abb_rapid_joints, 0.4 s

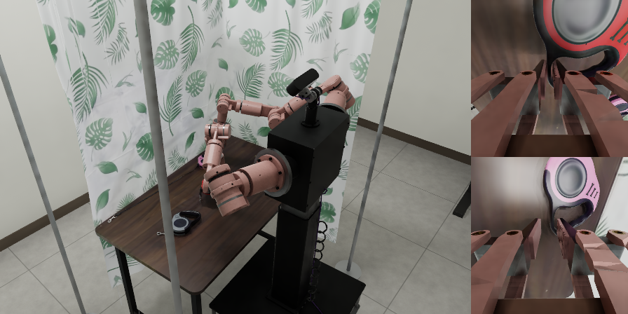R joints -35 110 -92 47 -6 -90 112, 569 -231 70, 17 2 -98, 97 14 17, 21. L joints -131 -124 124 -70 -12 101 -158, 370 -5 94, 1 -23 -97, 100 6 -1, 8. Camera -590 1210 1295, 48 -67 -56, -81 -58 0
T_ROB_R: MoveAbsJ [-35.1,110.2,-91.7,46.6,-6.3,-89.6,111.8], vmax, fine, tool0;
T_ROB_R: g_MoveTo 21.3;
T_ROB_L: MoveAbsJ [-130.8,-124.2,124.0,-70.4,-11.7,101.2,-158.4], vmax, fine, tool0;
T_ROB_L: g_MoveTo 7.5;

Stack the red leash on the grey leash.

T_ROB_R: MoveAbsJ [-35.2,110.3,-91.7,46.8,-6.3,-89.8,111.7], vmax, fine, tool0;
T_ROB_R: g_MoveTo 22.6;
T_ROB_L: MoveAbsJ [-132.6,-124.2,122.5,-73.1,-12.2,105.0,-158.7], vmax, fine, tool0;
T_ROB_L: g_MoveTo 0.0;
